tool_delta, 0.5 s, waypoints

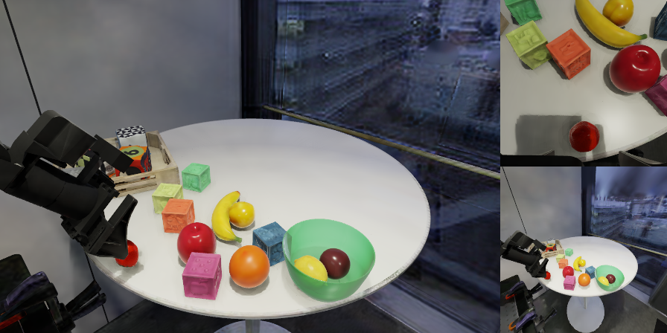R -243 386 426, 43 78 45, 71 1 -70, 74. Camera 455, 0 48 88, 100 0 0

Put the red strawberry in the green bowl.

R487499548500499499499
